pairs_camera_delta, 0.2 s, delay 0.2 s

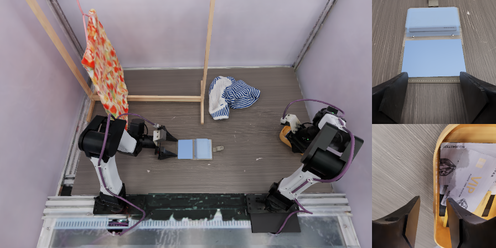R 488 101 1001, -21 30 93, 69 -64 36, 36. L -50 104 1024, 98 9 15, 0 87 -50, 71. Camera 968, -2 -50 -87

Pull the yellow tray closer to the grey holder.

R: position x=+0 y=+0 z=+0 rotation rx=+0.2 ry=+0.5 rz=-0.4 grip=-36 | L: grip=-1
